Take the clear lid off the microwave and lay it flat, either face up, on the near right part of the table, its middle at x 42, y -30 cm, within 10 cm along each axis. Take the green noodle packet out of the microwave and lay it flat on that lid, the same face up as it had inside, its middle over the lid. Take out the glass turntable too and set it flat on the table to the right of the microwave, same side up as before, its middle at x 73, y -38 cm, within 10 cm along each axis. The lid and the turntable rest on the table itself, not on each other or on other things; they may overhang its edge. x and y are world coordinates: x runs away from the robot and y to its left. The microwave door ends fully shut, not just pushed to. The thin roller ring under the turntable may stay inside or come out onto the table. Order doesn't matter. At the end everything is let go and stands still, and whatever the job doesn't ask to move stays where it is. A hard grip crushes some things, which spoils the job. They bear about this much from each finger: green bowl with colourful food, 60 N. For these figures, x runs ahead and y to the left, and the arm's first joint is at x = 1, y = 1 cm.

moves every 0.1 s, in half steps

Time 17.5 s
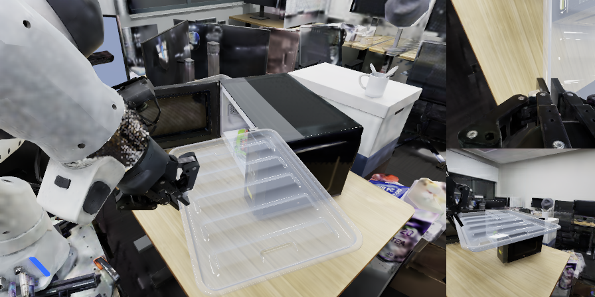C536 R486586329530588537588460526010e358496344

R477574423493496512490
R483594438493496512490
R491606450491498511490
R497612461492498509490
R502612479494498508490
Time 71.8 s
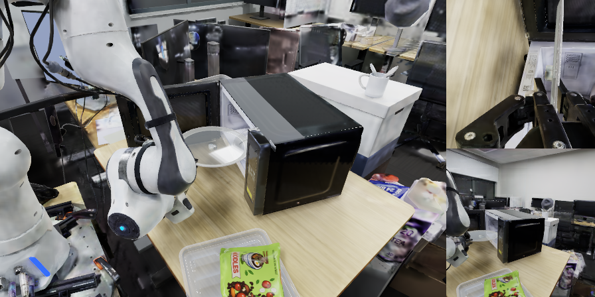C536 R479633414527529592511404527016e422503378

R440444424508490491490
R447442422508492491490
R455444420508494491490e468458380
R467446418508498491490
R477448417508500491490
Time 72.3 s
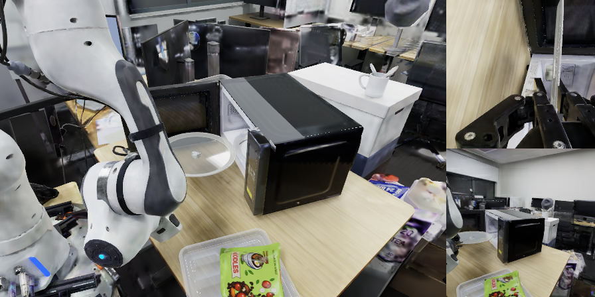C536 R470629397519530593510405529016e421499366

R485450415507502489490
R493452414507504489490
R500454416507504489490
R506456417507504489490
R516458414505506490490e483490443
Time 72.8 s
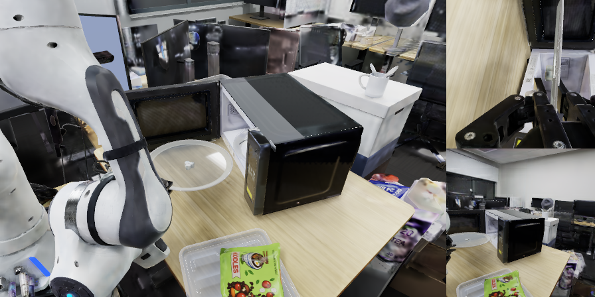C536 R467625380520530593510405529016e420497357

R521460410503508491490e488492447
R524464407503510491490
R528464406504514493490
R530466405503516495490e503500468
R529474403501518498490e511504474
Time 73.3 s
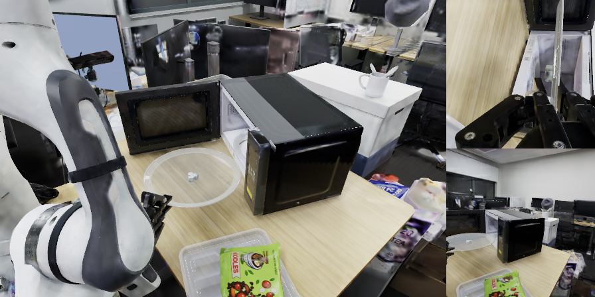C536 R470620362528530591509404528016e420497351

R534478404501520498490
R536478406501522498490
R538480405502522499490
R543482406500524500490
R549482406500528500490e515508479
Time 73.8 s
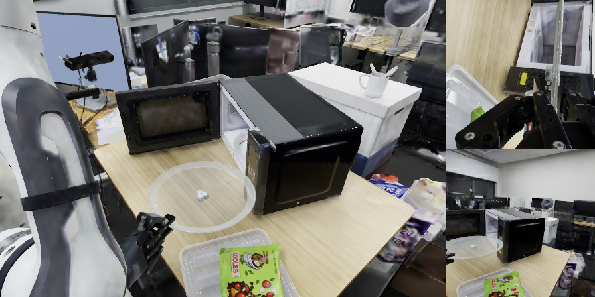C536 R475618345539531587514405528016e423498348

R555482404499530498490e510506478
R568480408501532496490
R582480411501532496490
R588484417501530496490
R599490433501524496490
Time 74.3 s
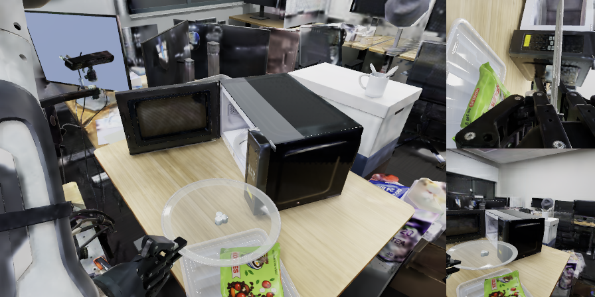C536 R484616329553533578519405527016e425500346

R607496445499518496490
R610500454499514498490
R615506472499508498490
R618508483e557536504
R619508491499502498490e555538502
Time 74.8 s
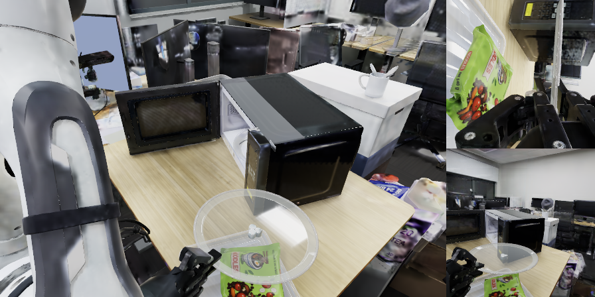C536 R501617325556535575521406527016e434504347

R619510500499498496490
R618508502499498496490
R619510506499496496490
R619510508499496496490
R622510509499496496490
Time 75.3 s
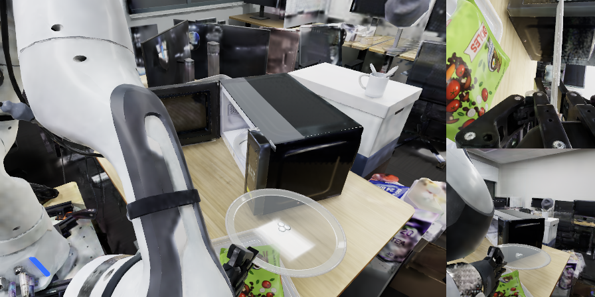C536 R518619328550537578521407531016e442511350

R622510509501496496490
R622510509501496496490
R622510509501496496490e546550486
R622510509501496496490e545552482
R624508511503498495490
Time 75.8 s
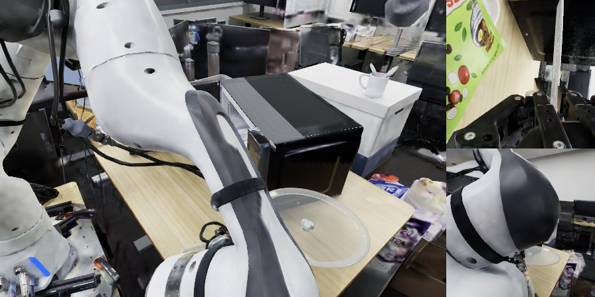C536 R535623333543540581519408535016e451520351

R628508509503498495490
R628508509501498496490
R629510511501498496490
R631512513501498496490
R632512515503498495490
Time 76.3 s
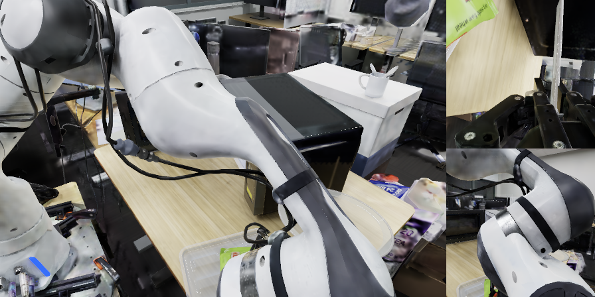C536 R553625337536542583518409538016e458530350

R631516513503498495490
R629520513503498495490
R612542506503498495490
R598562500503496495490e538602447
R584574495505496494490e533606442
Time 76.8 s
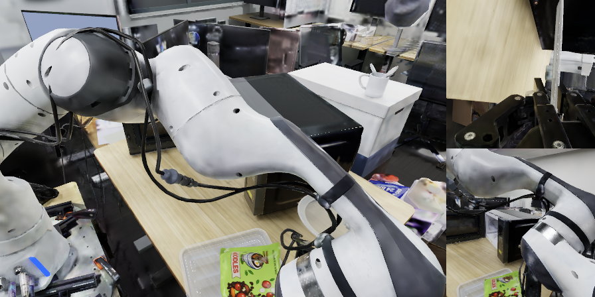C536 R567633340529546584517411542016e464543347

R568576490503498495490
R555570488
R545552491497502497490
R541538496495506497490
R539528499493508498490
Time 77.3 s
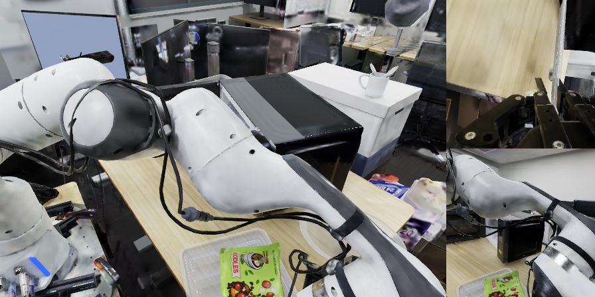C536 R571645339525548584516412545015e468555342

R535532498489508499490
R529540498487508500490
R524550497484508501490
R522548496486506502490
R517544495488506502490
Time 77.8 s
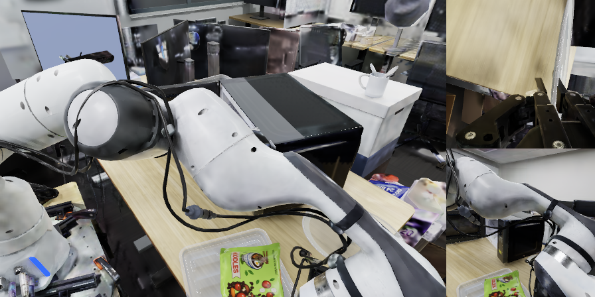C536 R573647339526551582517414548015e468556343

R515538493490506501514
R514536492490506501510
R514534492492506500510
R515532493492506500500
R512520498
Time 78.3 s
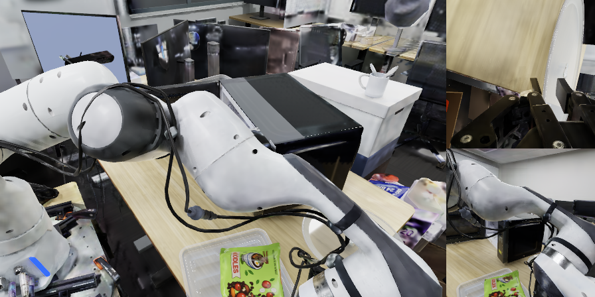C536 R574652338527555579518416551025e468558344

R510508499
R509498502
R506492500
R504492501
R502494499
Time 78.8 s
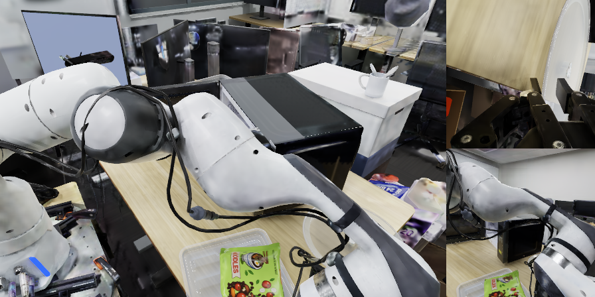C536 R575653339527556578518417553025e468558344

R502494499
R502494499
R500494492
R498494486
R493494475
R491492469
R488488466
R484486469
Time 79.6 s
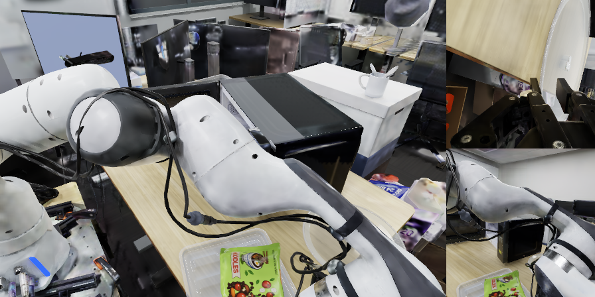C536 R575652334529555578519417552025e468558342

R482488476
R480478481
R480468483
R480472489
R481480493e495478491
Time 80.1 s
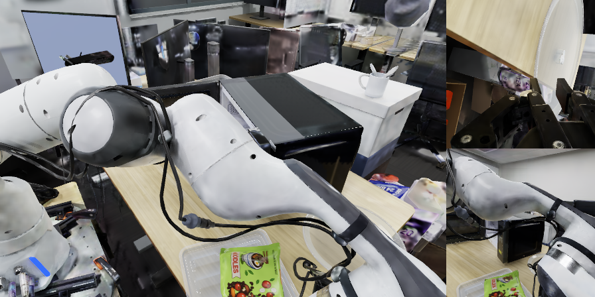C536 R575647330530555578518416551025e468557340

R479492498e496482493
R477500501
R475504501501496504500
R476504503499496504500
R480500502
